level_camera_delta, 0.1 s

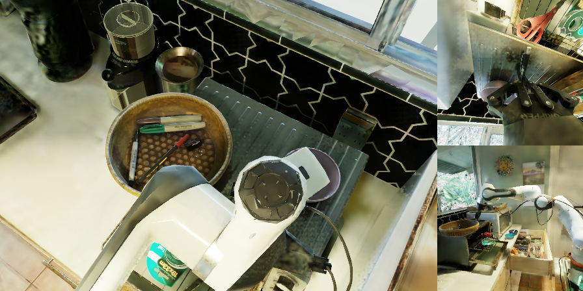R 98 708 323, 12 92 38, -97 1 26, 11. Camera 987, 1 85 53, 100 -1 0

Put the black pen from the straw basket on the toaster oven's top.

R506508502503500500489
